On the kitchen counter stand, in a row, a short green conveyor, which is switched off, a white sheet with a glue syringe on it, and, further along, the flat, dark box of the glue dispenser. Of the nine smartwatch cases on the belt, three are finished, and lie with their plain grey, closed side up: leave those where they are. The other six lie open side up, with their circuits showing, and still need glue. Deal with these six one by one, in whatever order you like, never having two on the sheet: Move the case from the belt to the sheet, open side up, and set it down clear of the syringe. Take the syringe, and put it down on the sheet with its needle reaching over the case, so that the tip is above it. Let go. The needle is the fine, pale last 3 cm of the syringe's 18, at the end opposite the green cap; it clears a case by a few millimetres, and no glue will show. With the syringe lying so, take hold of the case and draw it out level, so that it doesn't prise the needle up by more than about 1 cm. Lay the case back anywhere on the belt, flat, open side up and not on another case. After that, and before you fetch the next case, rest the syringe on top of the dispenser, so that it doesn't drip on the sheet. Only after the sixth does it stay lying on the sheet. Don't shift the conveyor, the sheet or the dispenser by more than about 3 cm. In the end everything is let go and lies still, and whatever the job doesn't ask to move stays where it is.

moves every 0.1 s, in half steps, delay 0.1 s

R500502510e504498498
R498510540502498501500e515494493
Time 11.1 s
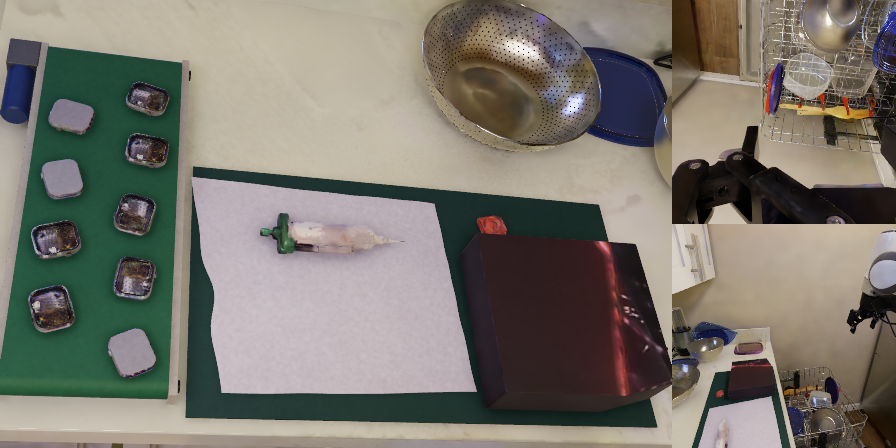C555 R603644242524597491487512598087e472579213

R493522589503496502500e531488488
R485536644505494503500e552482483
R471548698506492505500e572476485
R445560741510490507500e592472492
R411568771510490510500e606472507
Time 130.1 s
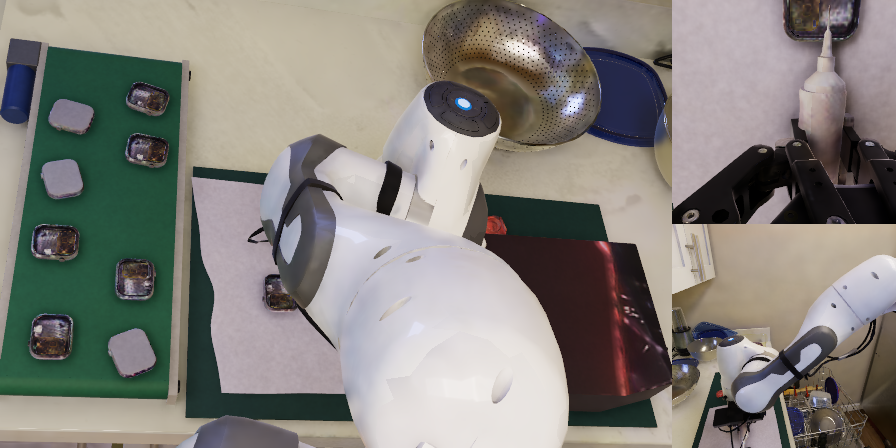C555 R560714363500600500492500600027e528592262

R500494500500500500540
R486494500500500500540
R471496496500500500540
R440498491500500500540
R414500485500500500534
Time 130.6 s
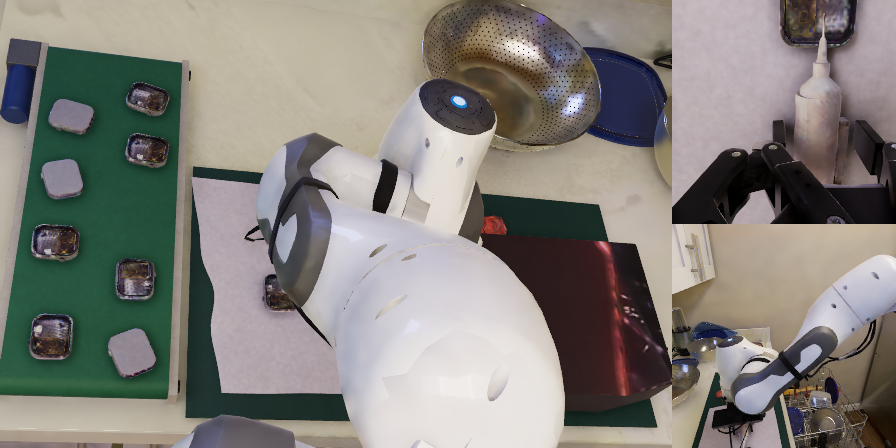C555 R558714364500600500492500600058e527592262

R409498479500498500525
R415494474500498500515
R435490473500500500507
R453488473
R469490475
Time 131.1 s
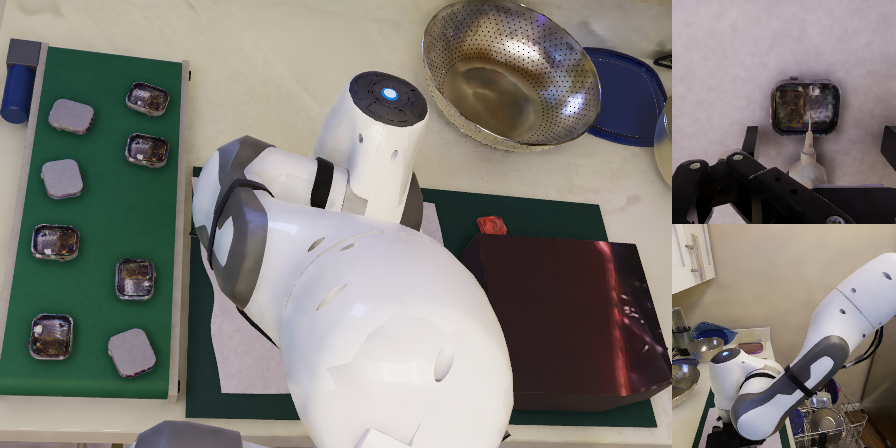C555 R543715364500600500491500600087e523590262

R475490477
R484490478
R488490482
R493490483
R493490485
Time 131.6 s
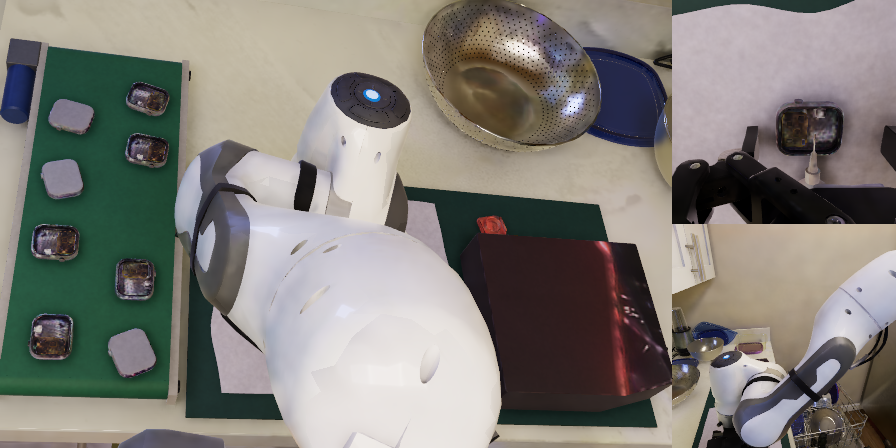C555 R540715363500600500492500600087e522589261

R493490485
R493490485
R493490485
R495492489
R500496493
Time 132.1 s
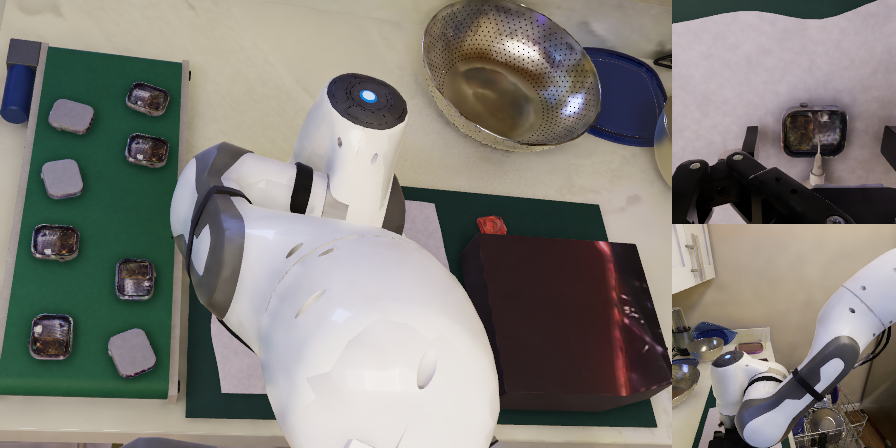C555 R539714362500600500492500600087e521588260

hold
hold
R502504501
R500502503
R499502504
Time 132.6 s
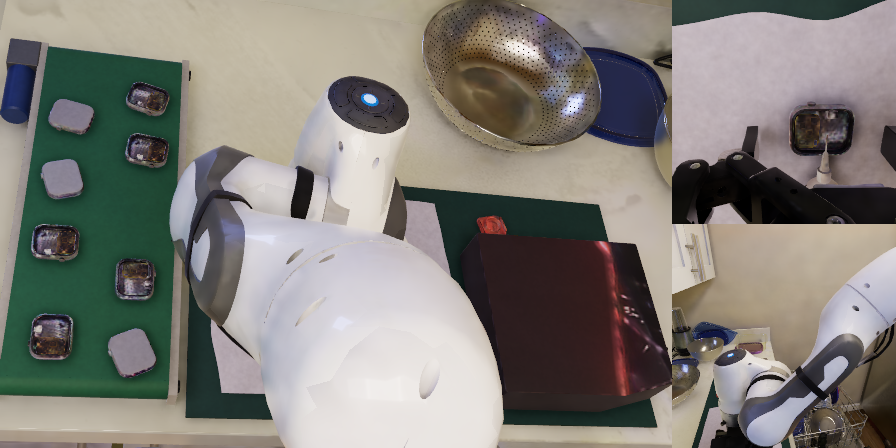C555 R540714360500600500492500600087e521588259

R499502504
R499502504
R500502503
R500502503
R500502503
R500502503
R500502503
R500502503
R500502503
R500502503
R500502503
R500504503500496500460
R502504501500494500460
R502504501500494500460
R500502503500494500460
R500500503500496500460
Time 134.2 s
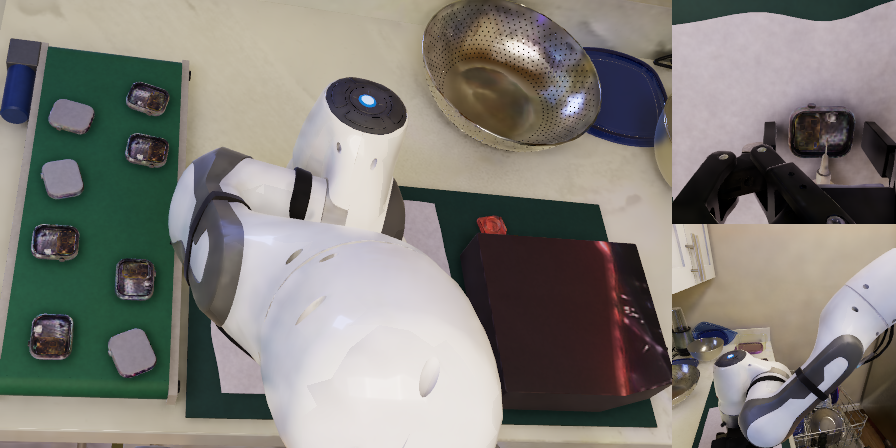C555 R540714360500600500490500600060e521588259

R500500503500498500460
R502500501500498500460
R502500501500498500460
R487496501500498500460
R471492499
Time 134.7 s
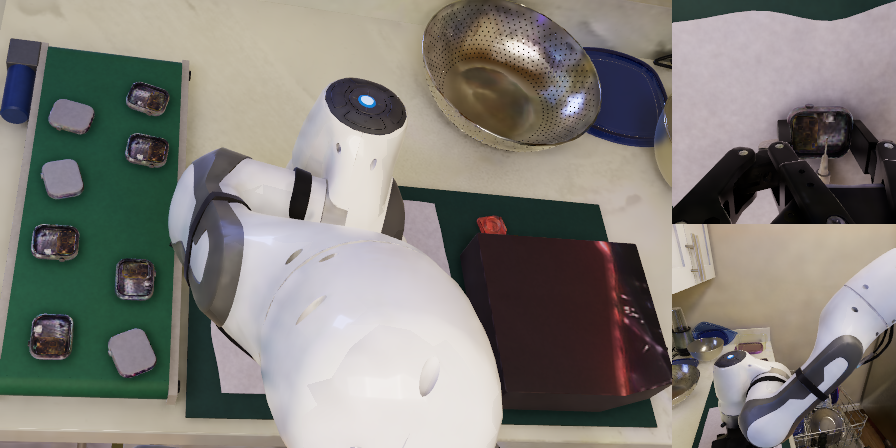C555 R539714361500600500489500599046e521588259

R456490496
R446490493
R447468489
R450446484
R444416489498508499490
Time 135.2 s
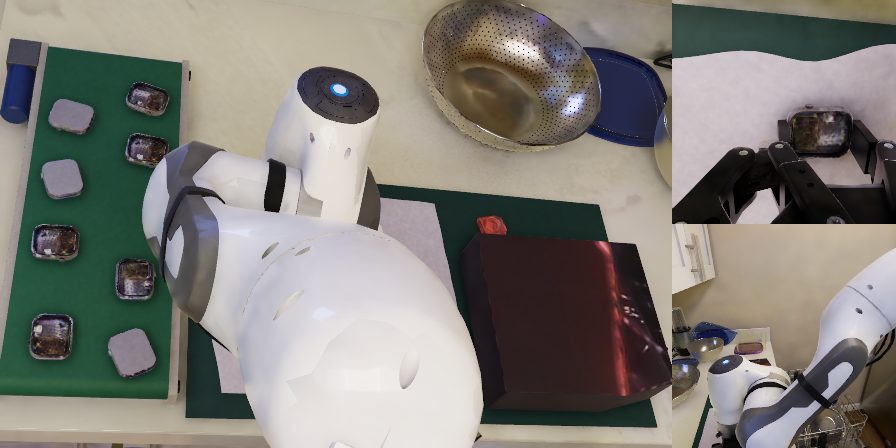C555 R532713363499600501486499599046e519587259

R431392493497510498490
R396396511496510499490
R366410529497512500490
R357446538496512502490
R363476540496512502490
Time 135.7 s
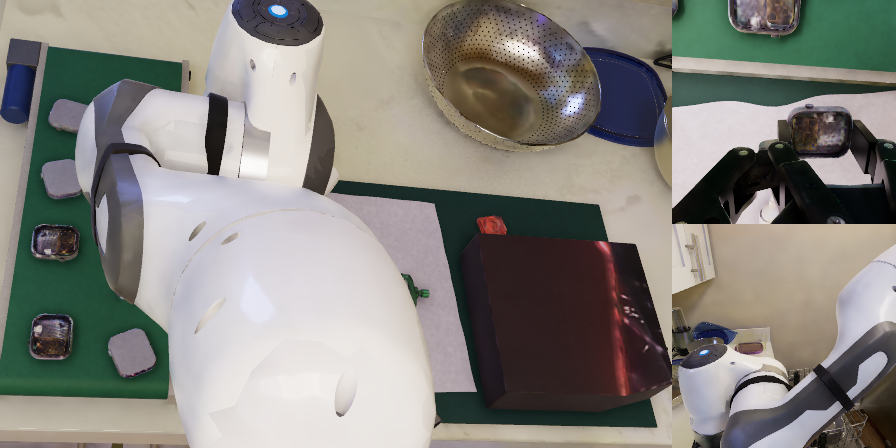C555 R516698368501600502487498599046e514584256

R398506533494510501490
R426526528493510500490
R457536519493508500490
R476538513494508498490
R488530506496508499490
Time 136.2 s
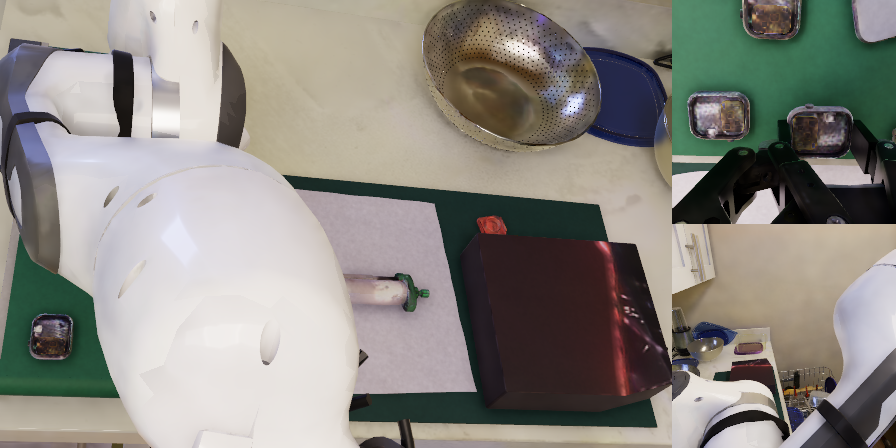C555 R498699373500600502489498599046e510587261

R492524504497506498490
R495516504498506499490
R496512502500506497490
R494506501501506498490
R494502501501506498490
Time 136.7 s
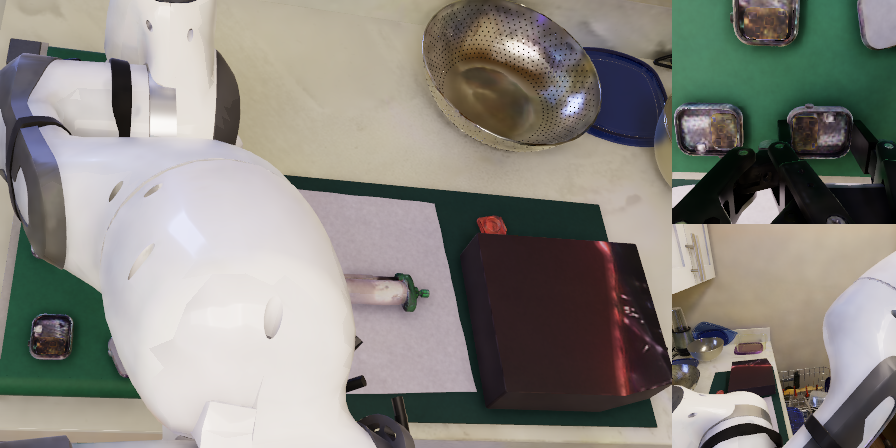C555 R497704374500600500489500599046e511590264

R494500501501506498490
R496500499500506497490
R496500499500506497490
R496500499498506499490
R496500499
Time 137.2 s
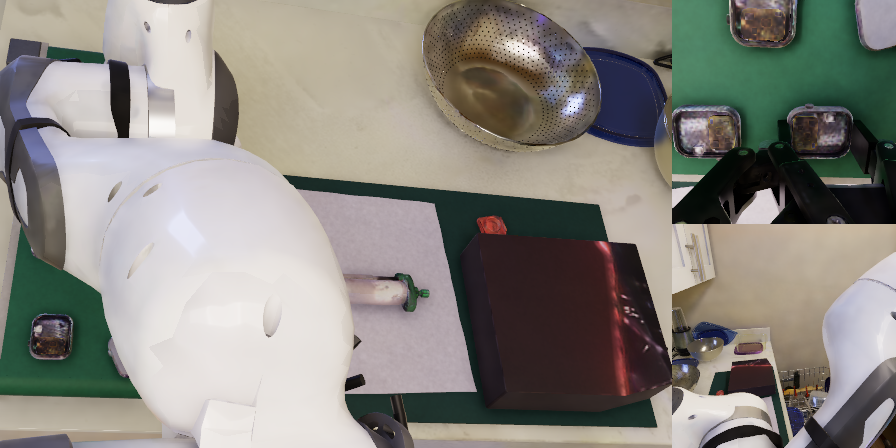C555 R497704374500600500490500600046e511590265

hold
hold
hold
hold
hold
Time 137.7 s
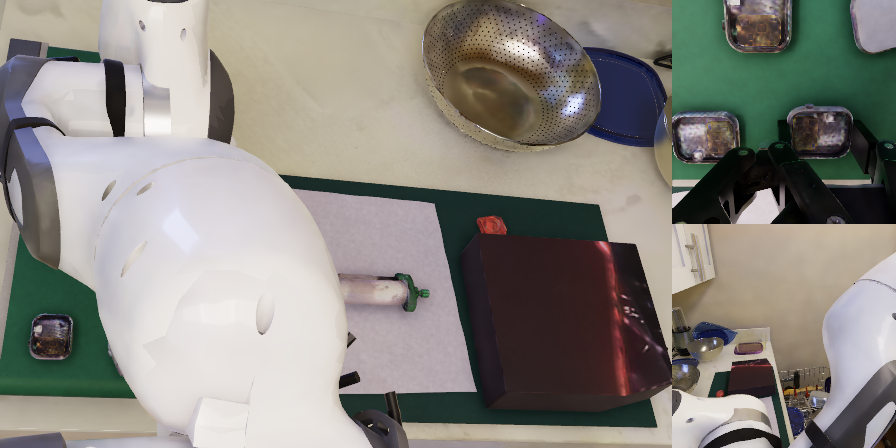C555 R496704374500600500492500600046e510590265

R501498496
R500498497
hold
hold
hold
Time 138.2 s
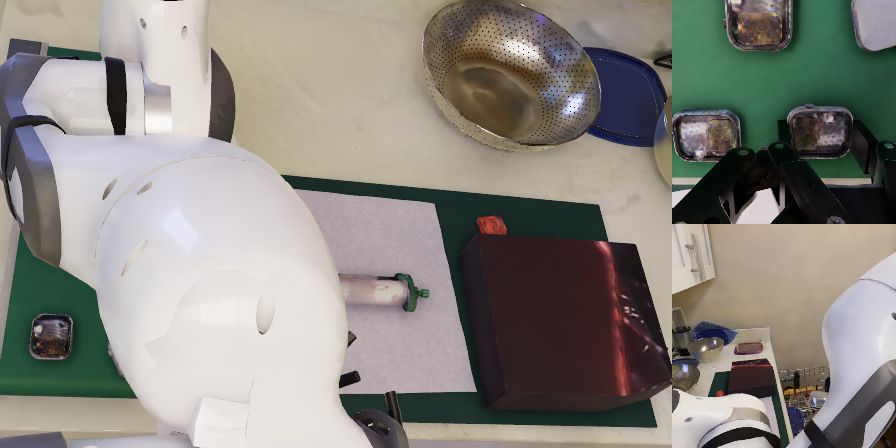C555 R497704374500600500492500600046e510590265

hold
R500498500500500500540
R499496502500500500540
R510484500500500500540
R520472497500500500534
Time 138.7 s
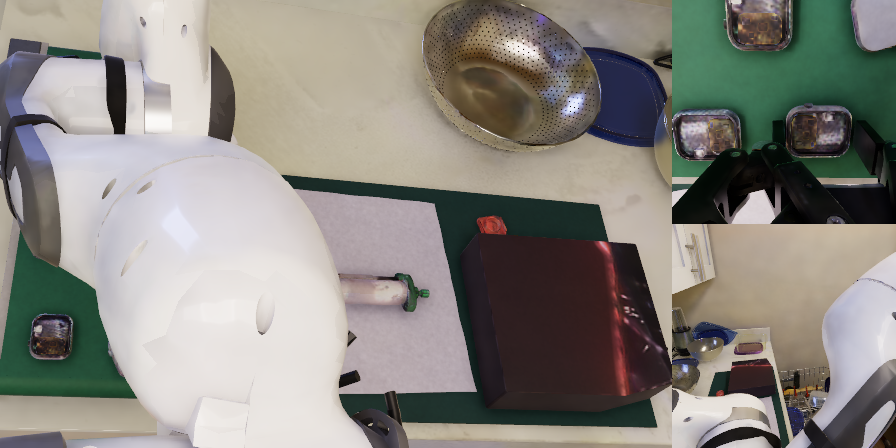C555 R497703374500600499492501600058e510590265

R560470489500500500525
R598472480502498501515
R644480468502498501506
R671490458
R681500447
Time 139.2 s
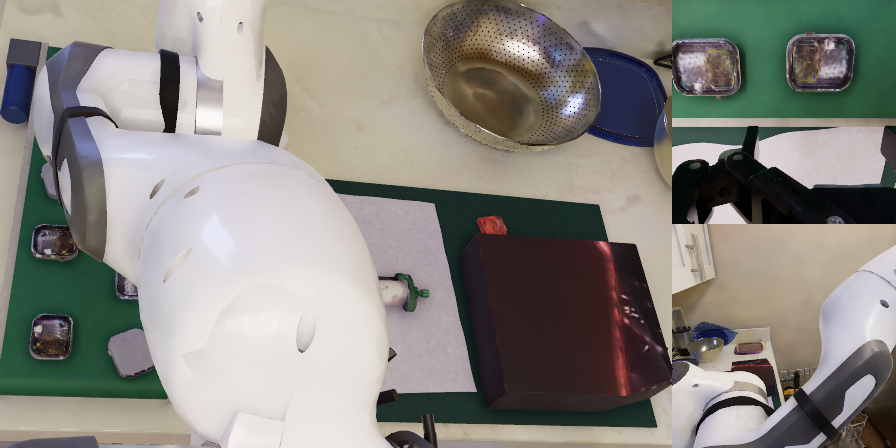C555 R512700375502600500494501600087e513589263

R677506445500494503500
R669510446502494504500
R661514451503494502500
R632520460505494503500
R605526470505494503500
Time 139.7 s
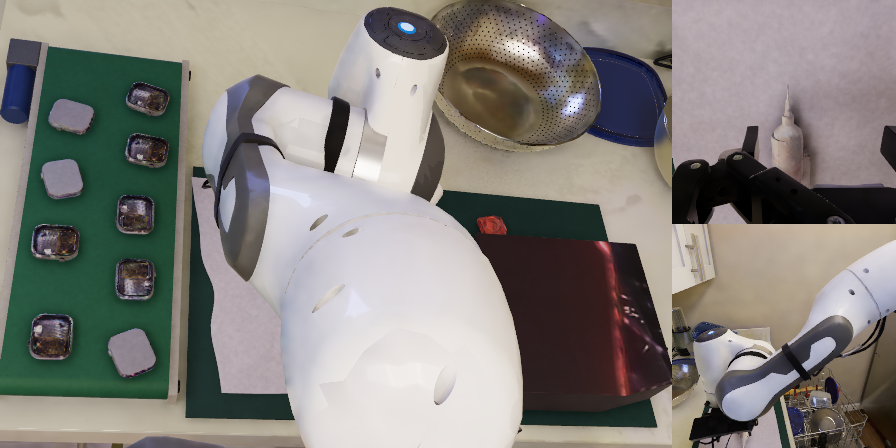C555 R548702366502600497494503600087e522589260

R566534483505494503500
R539538494506494502500
R514536500506494502500
R505532503506494502500
R500522503506496502500
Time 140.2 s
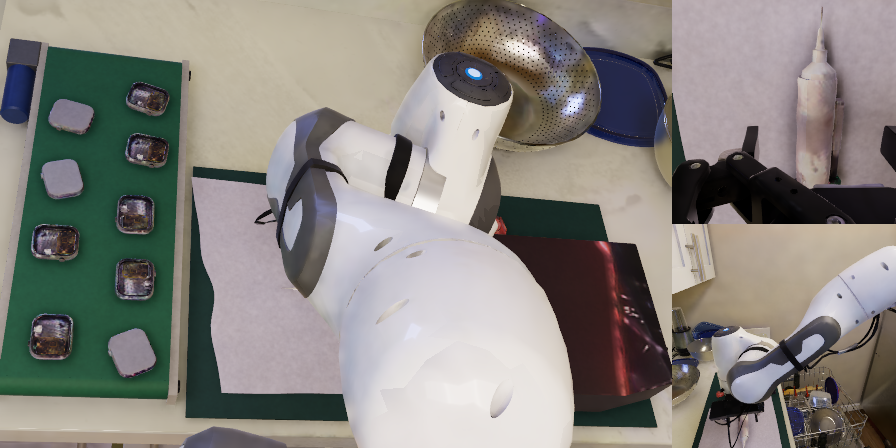C555 R560707363501600497493503600087e526590261

R502512501506496502500
R502506501506496502500
R503504500506496502500
R503502500506496502500
R503502500506496502500
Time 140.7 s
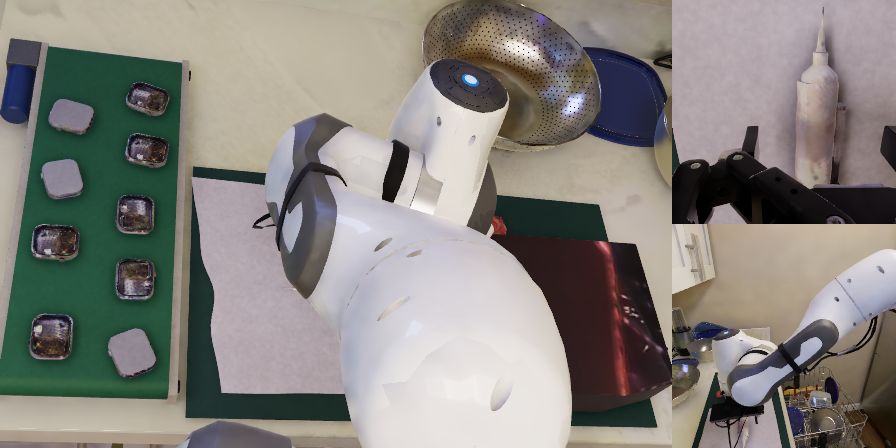C555 R560709363501600497492503600087e527591261

R501504498504498501500
R498504496
R496500495
R495498497
R497494498
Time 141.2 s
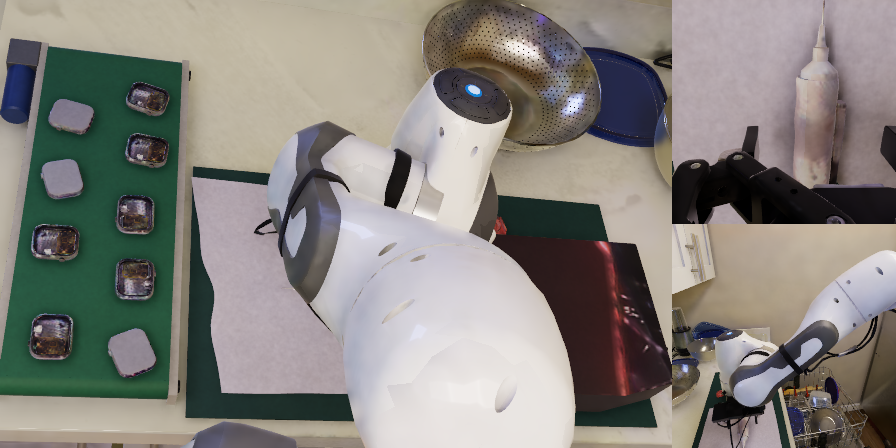C555 R561710364500600499491501600087e527591261

R497494498
R498494496
R498494496
R500496497
hold
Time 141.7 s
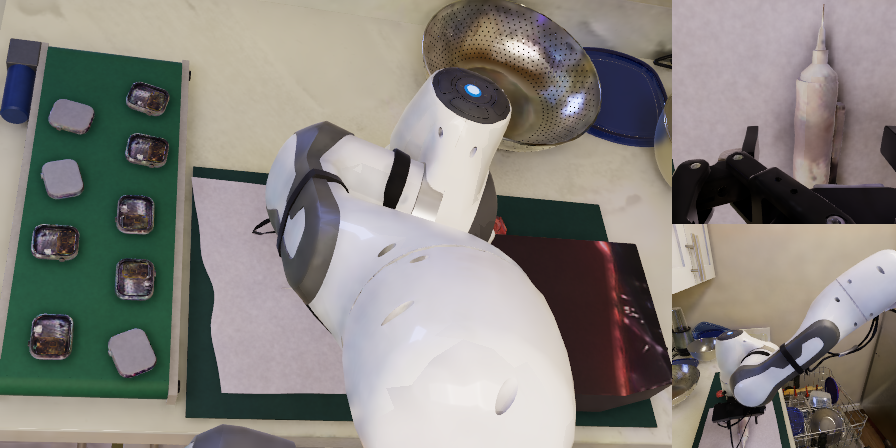C555 R560709364500600500491500600087e527591261

hold
hold
hold
R501520498500502500460
R501540498500504500460
R500538500500504500460
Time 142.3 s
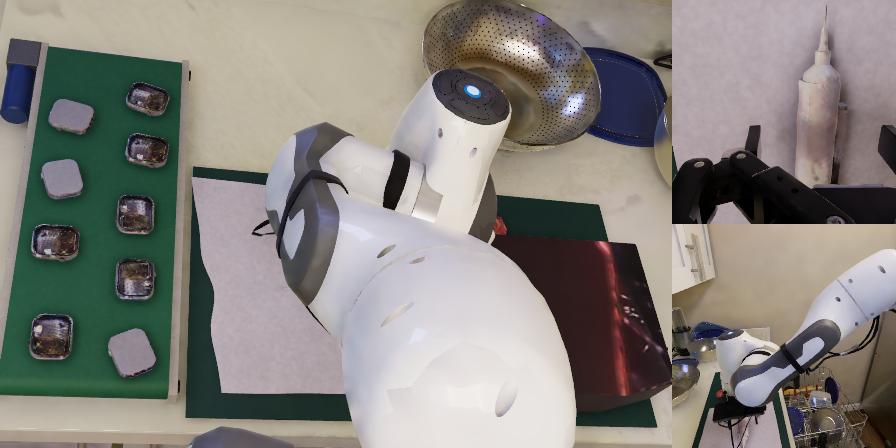C555 R560710363500600500491500600079e527591260

R502530504500504500460
R504518508500504500460
R506508512501504498460
R506508512501504498460
R506508512501504498464
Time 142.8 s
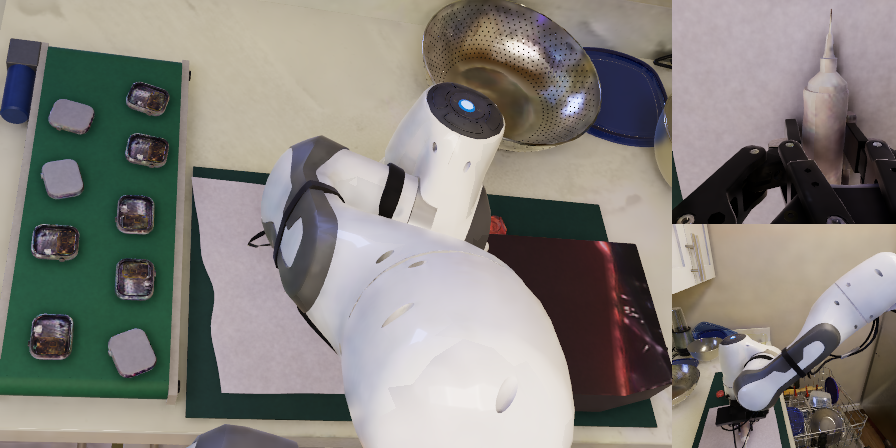C555 R560713362500600499491501600031e527591261

R505508511501504498473
R505508511501504498473
R506488509501502498473
R506470509
R525432506
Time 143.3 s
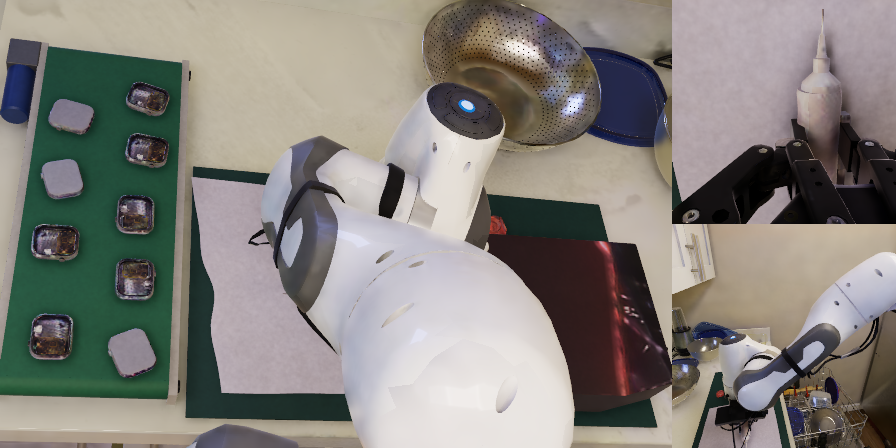C555 R560712362500600500492500600027e528591260

R543394501
R585384492
R617386485
R650420480496496502490
R669452481497496505490
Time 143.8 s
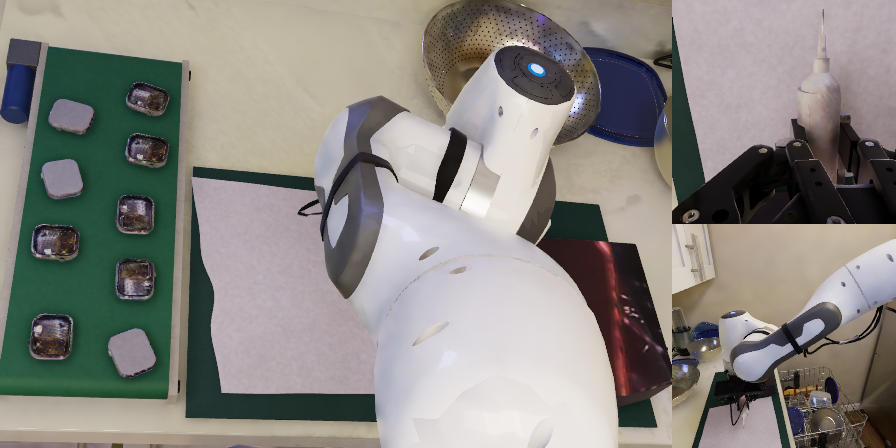C555 R573697363502600502494498600027e529589258

R678480485497494505490
R682498493497494505490
R669510501497494505490
R655514508497494505490
R624516513497492505490
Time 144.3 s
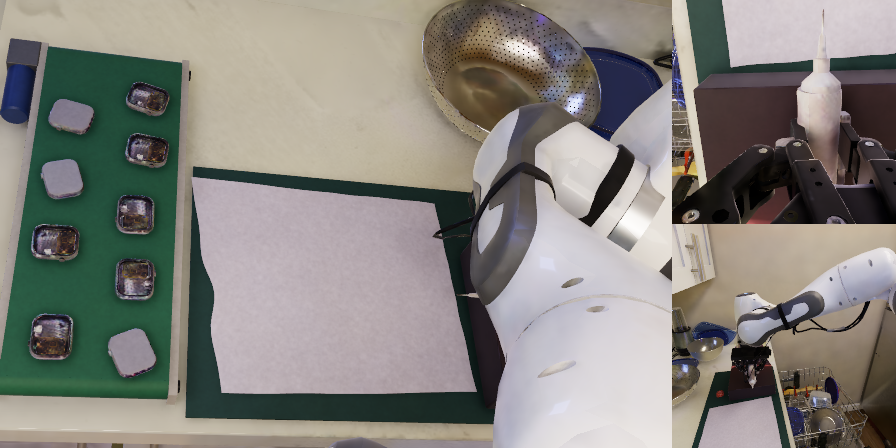C555 R607692357502600501495499600027e539596259

R598518514497492505490
R567520516497494505490
R548520515497494505490
R528520513498494503490
R517518510498494503490
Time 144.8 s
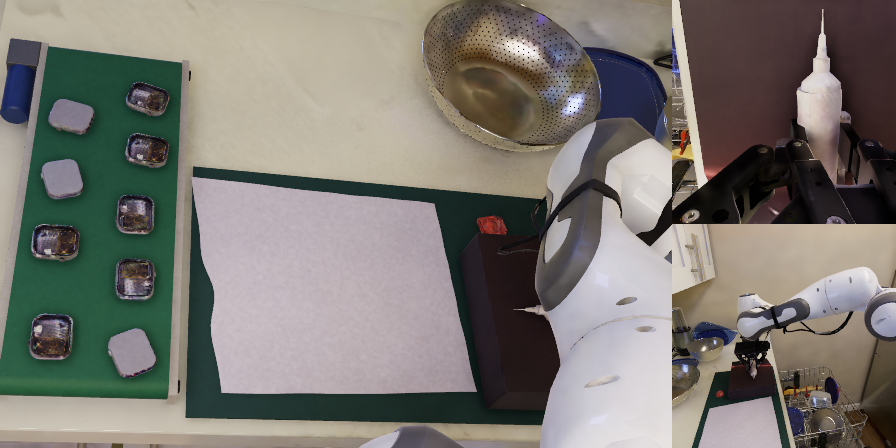C555 R623697357502600501495500600027e548606263

R508514506498494503490
R505512503498494503490
R502512501498494503490
R502512501498494503490
R502512501498494503490
R502512501498494503490
R502512501498494503490
R502512501498494503490
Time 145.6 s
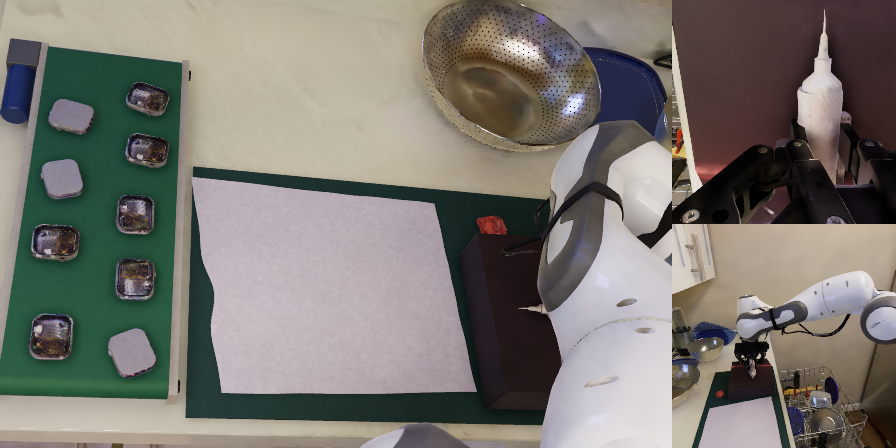C555 R625698358502600501494499600027e550608264

R502512501498496503490
R500512500
R500510500
R500510500
R500510500
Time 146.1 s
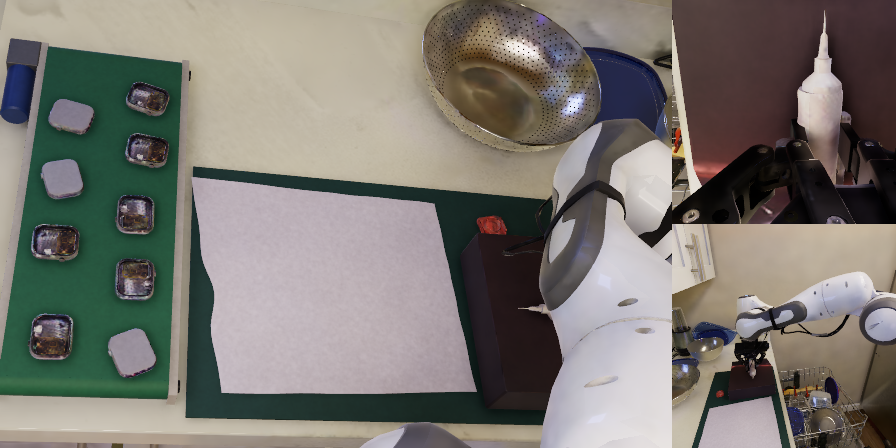C555 R625698358501600501493499600027e550609265

R500502500499500502540
R500494500500500500540
R494478501500500500540
R490458503501500498540
R456442513500502500540
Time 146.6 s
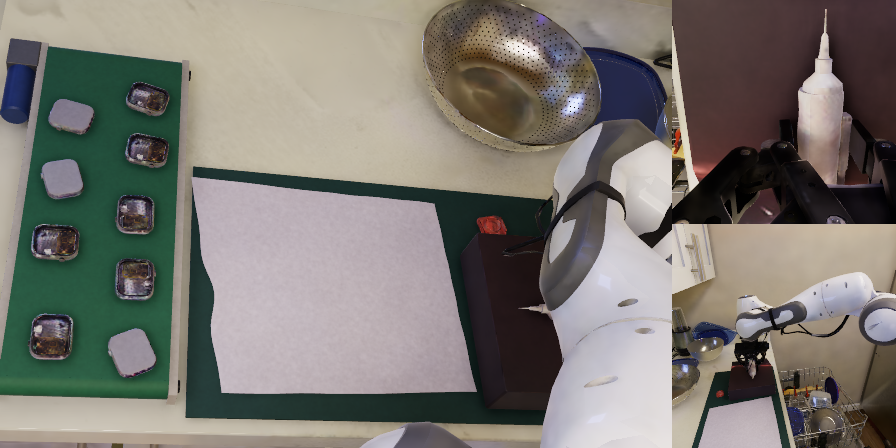C555 R625698358501600501493499600048e549609265

R420430519500502500534
R367440530497504500525
R331456534497506500516
R309480530496508499507
R305494525496508499500
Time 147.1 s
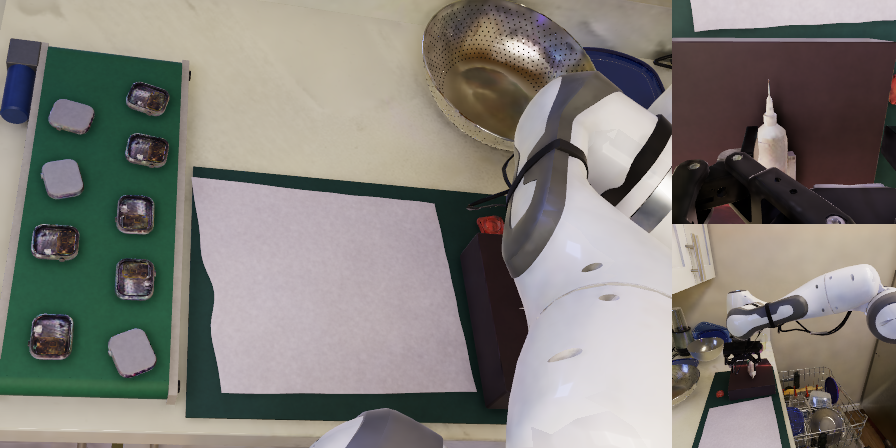C555 R608691367500600502493498600087e543604266

R312502522497510498500
R317504521498510496500
R323504521499512494500
R324504522500510493500
R327502521499510492500
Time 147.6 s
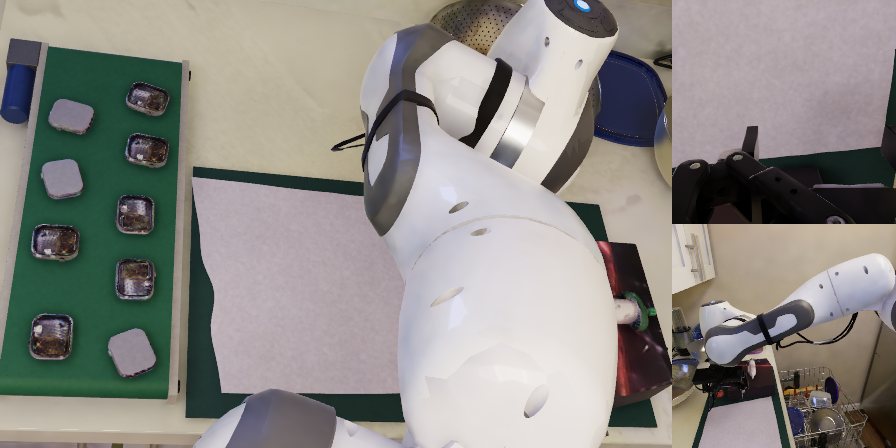C555 R572694377497600501497499600087e531598267

R330502524499510492500
R331502526500510493500
R333502530500510493500
R336504533500510493500
R336508537500510493500
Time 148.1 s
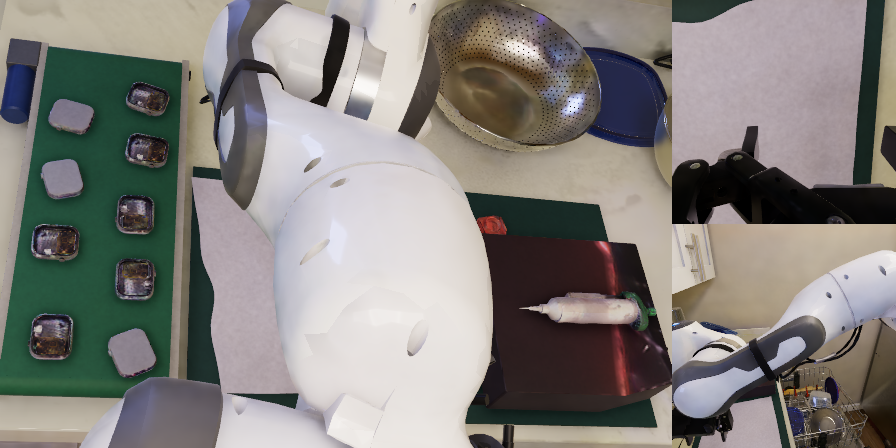C555 R537696385497600499501501600087e521597271

R339514542502510494500
R345516548502508494500
R372516548502508494500
R397516547502506494500
R432516537502506494500
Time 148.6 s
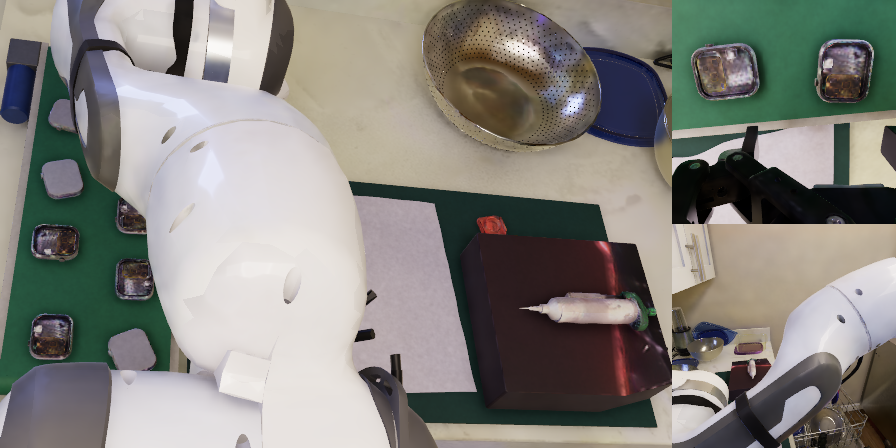C555 R505699391498600499504501600087e512600276

R457514529501506496500
R480512520501506496500
R493510513501504496500
R501504508501504496500
R500498507502502494500
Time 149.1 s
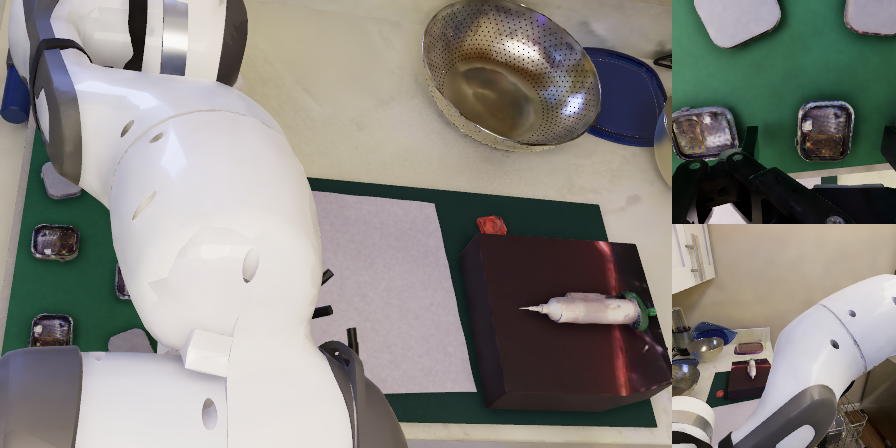C555 R497704395498600499505501600087e509605280

R500492507502502494500
R500490507502502494500
R500490507502504494500
R499492504501504496500
R498494503
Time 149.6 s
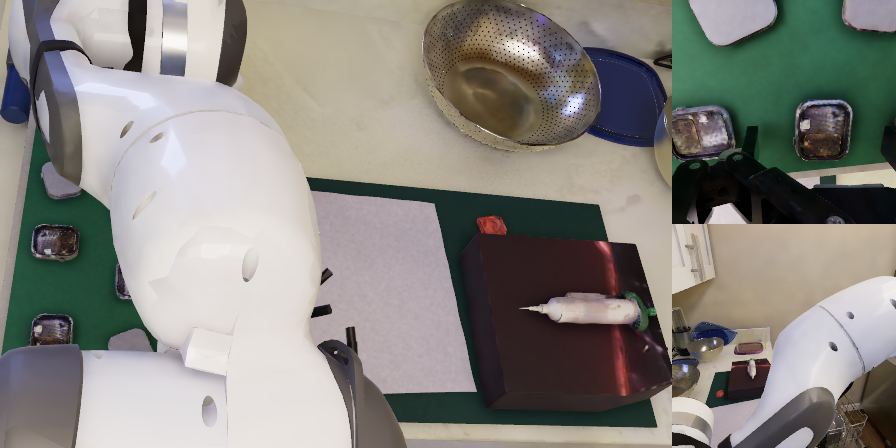C555 R497704395499600499506501600087e509605280

R499496502
hold
hold
hold
hold
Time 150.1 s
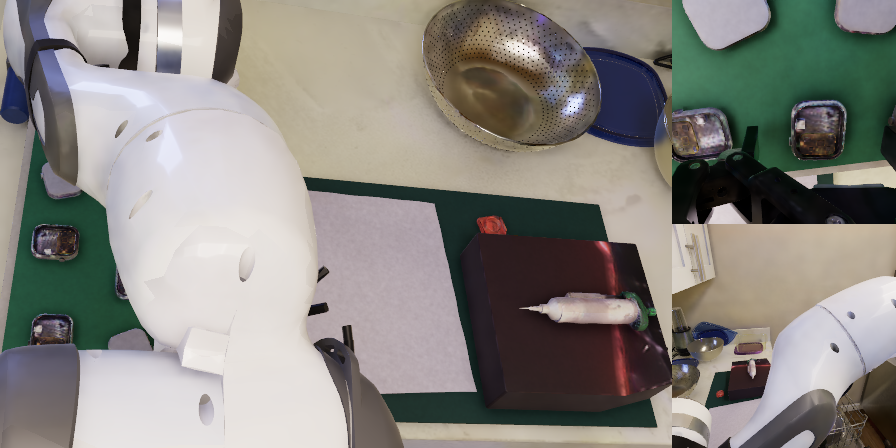C555 R497703396500600500507500600087e509605280

hold
R500502500500498500460
R500504500500498500460
R500504500500498500460
R500504500502498501460
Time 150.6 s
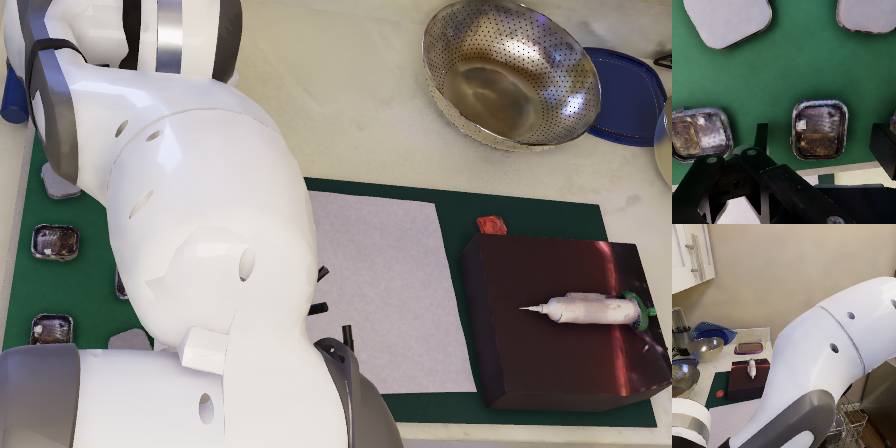C555 R497703396500600499507501600069e509606280

R500502500502498501460
R500502500502498501460
R500500500502498501460
R500500500502498501460
R503482500502498501460
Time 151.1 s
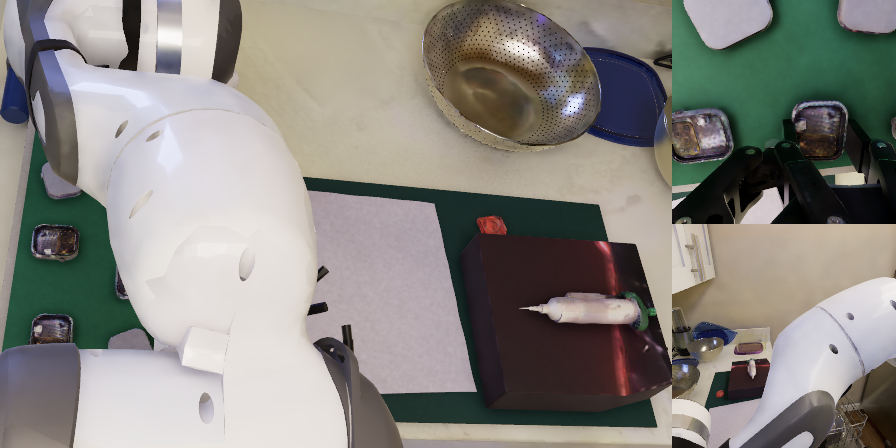C555 R497704396500600499507501600039e509606280

R505464496502498501460
R531450478502496501490
R554438455500494500490
R594458417500490500490
R620484381497488500490
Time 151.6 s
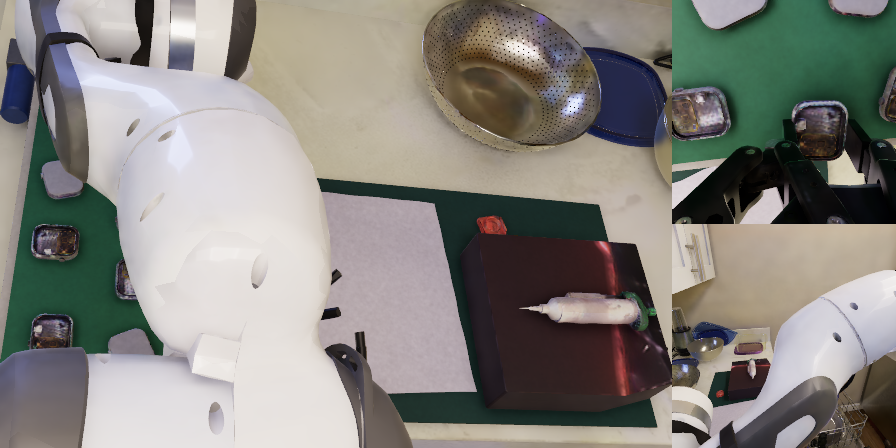C555 R502699396501600501505499600039e510603278

R635514360497484500490
R636536352498484503490
R624546355500484503490
R610548364502486504490
R582540386502490504490
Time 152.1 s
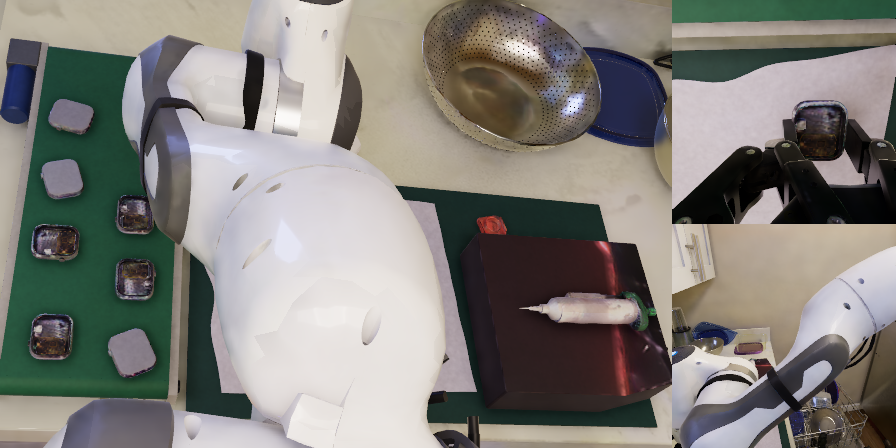C555 R528704377501600499496501600039e518593267

R560534406503494502490
R537526431
R523520448
R511516464
R505512472
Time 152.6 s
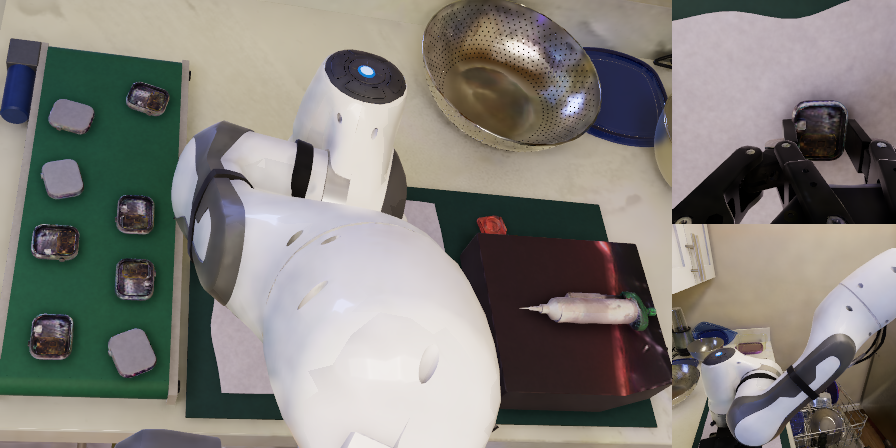C555 R540713365501600499492501600039e522590261

R504506478
R503504482
R503502482
R503502482
R503502482
R503502482
R503502482
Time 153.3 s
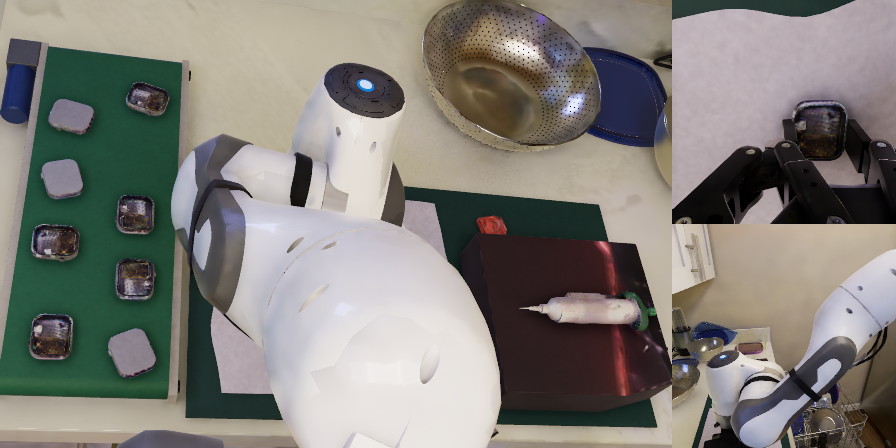C555 R540714364501600500492500600039e522589261

R503502482
R502502484
R502504484
R501504488
R500504493
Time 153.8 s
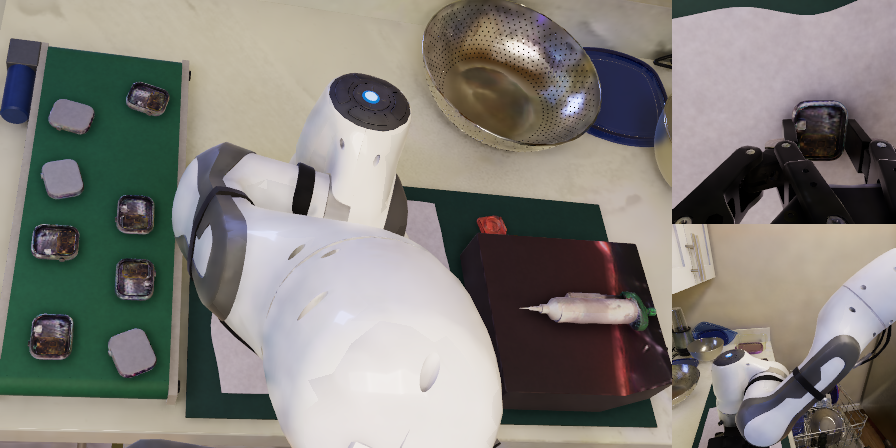C555 R540714363500600501492499600039e521588260

R499504494
R498504496
R498504496
R498498499498500499540
R500494500500500500540
R510484500500500500540
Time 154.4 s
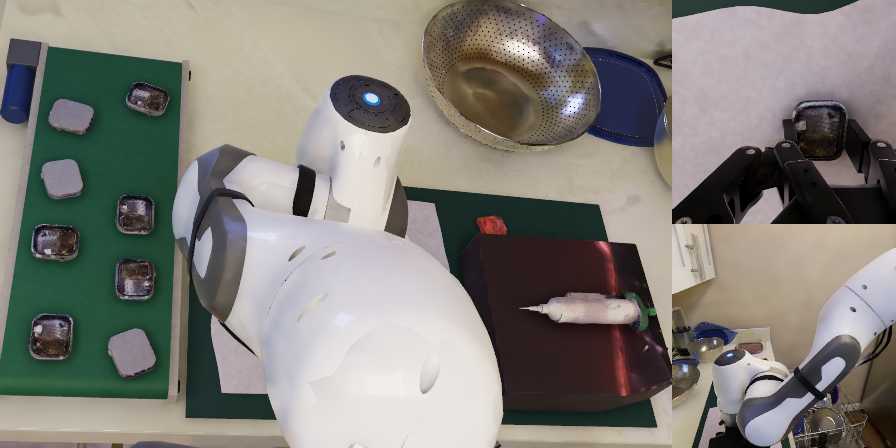C555 R540714362500600501492499600043e521588259

R521468505502500501540
R556452508503500500532
R587442509503500500522
R627436508500500500513
R651434512
